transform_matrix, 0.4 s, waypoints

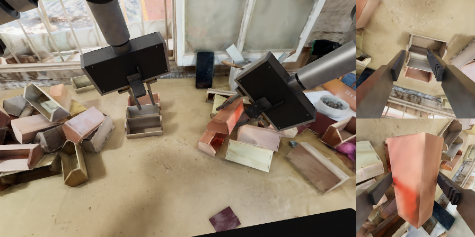R 469 -195 128, 41 46 -79, 52 59 61, 62. L 523 28 160, 24 -12 -96, -17 97 -17, 33. Base. Head -9 43. Camera 143 -7 446, 73 -10 -68, -15 -99 -1
right matrix: -0.749 0.521 0.410 0.469 0.663 0.593 0.457 -0.195 -0.006 0.614 -0.789 0.128; gripper: 0.062
left matrix: -0.956 -0.174 0.238 0.523 -0.207 0.970 -0.124 0.028 -0.210 -0.168 -0.963 0.160; gripper: 0.033
base: 0.000 0.000 0.000
head: -0.151 0.749

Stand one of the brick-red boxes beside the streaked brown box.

right matrix: -0.782 0.330 0.530 0.467 0.622 0.481 0.618 -0.115 -0.051 0.812 -0.581 0.184; gripper: 0.021
left matrix: -0.901 -0.427 -0.076 0.499 -0.380 0.862 -0.334 0.056 0.208 -0.272 -0.939 0.218; gripper: 0.034
head: -0.150 0.748
